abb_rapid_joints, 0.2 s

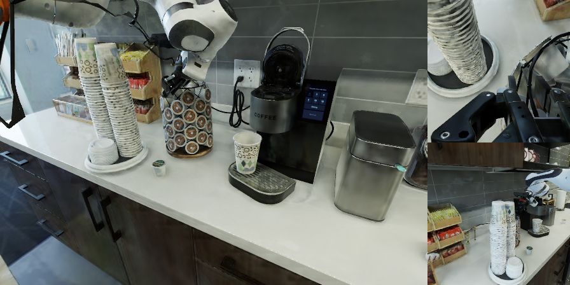R joints -9 31 -6 -72 48 90 71, 700 32 254, 1 72 -69, 100 -3 -1, 28. Camera 167 -546 460, 71 52 -47, 58 -81 -2
MoveAbsJ [-8.8,30.8,-5.9,-71.7,47.5,90.0,71.3], vmax, fine, tool0;
g_MoveTo 28.2;

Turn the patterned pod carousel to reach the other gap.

MoveAbsJ [-9.0,34.3,-5.9,-65.6,46.5,88.1,72.2], vmax, fine, tool0;
g_MoveTo 0.0;
